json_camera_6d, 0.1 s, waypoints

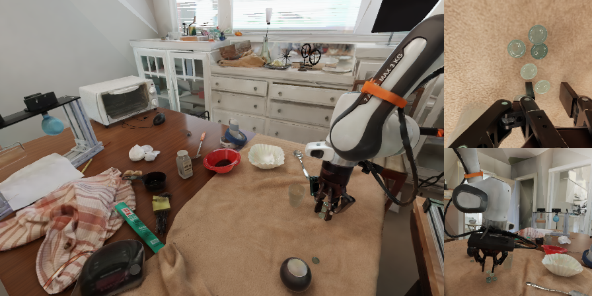R 296 190 632, -9 93 36, 38 36 -85, 35. Camera 529, -3 -85 -52
{"arm": {"position": [0.296, 0.190, 0.632], "rotation": [0.922, -0.057, 0.383, 0.376, 0.363, -0.852], "gripper": 0.035}}

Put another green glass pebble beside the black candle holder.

{"arm": {"position": [0.294, 0.190, 0.634], "rotation": [0.923, -0.053, 0.381, 0.373, 0.367, -0.852], "gripper": 0.036}}
